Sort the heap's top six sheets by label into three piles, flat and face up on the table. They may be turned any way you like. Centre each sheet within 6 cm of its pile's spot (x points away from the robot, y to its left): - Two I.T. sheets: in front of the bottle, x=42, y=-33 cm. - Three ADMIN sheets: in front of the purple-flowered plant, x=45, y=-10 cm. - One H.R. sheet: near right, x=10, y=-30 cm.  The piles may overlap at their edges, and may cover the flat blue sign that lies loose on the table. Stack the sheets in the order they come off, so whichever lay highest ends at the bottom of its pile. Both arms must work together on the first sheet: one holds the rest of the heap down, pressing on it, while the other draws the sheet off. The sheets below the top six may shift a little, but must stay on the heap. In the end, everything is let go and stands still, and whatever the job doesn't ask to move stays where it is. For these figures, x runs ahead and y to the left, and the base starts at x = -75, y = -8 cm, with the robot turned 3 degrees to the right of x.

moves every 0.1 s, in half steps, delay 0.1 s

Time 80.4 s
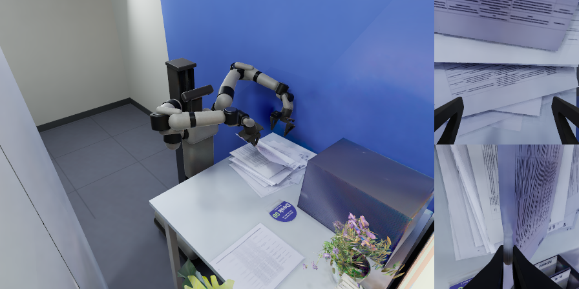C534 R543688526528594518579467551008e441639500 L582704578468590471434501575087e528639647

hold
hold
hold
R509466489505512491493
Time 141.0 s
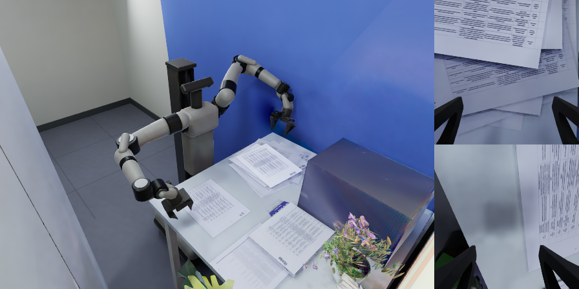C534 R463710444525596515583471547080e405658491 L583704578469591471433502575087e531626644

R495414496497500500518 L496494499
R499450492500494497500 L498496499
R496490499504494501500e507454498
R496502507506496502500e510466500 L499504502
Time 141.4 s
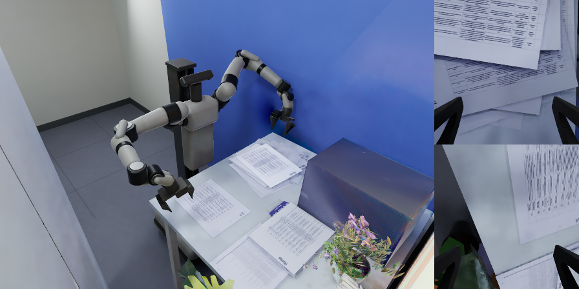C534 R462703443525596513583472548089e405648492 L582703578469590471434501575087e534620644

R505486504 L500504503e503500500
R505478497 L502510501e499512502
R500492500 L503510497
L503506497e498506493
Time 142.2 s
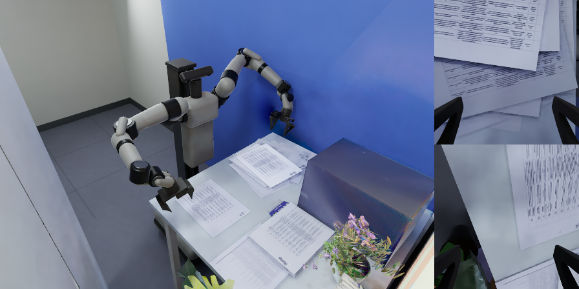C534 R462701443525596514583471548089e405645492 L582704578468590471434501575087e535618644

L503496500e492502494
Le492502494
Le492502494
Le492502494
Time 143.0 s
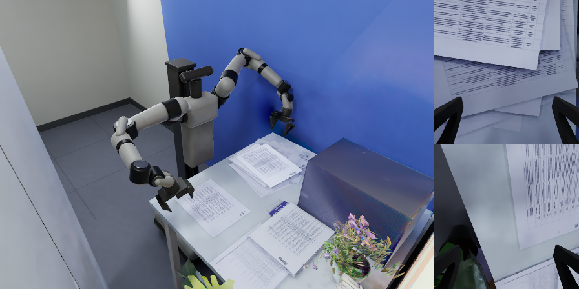C534 R462701443525596514583471548089e405645492 L582704578468590471434501575087e535618644

Le492502494
Le492502494
Le492502494
Le492502494
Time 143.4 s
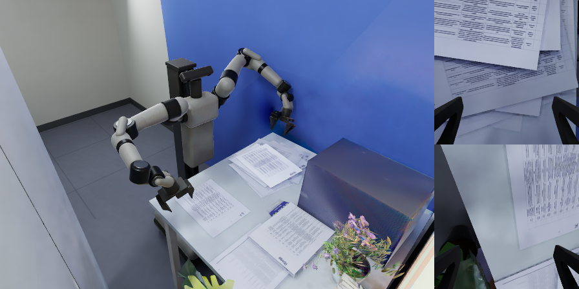C534 R462701443525596514583471548089e405645492 L582703578469590471434501575087e535618644

Le492502494
Le492502494
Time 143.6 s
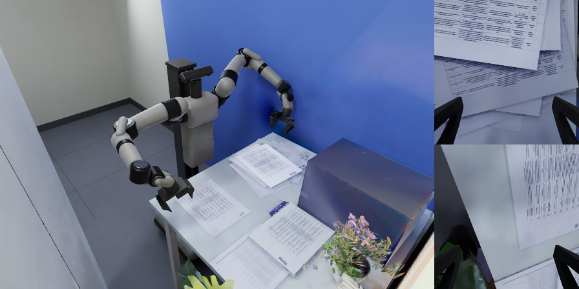C534 R462701443525596514583471548089e405645492 L582703578469590471434501575087e535618644

done
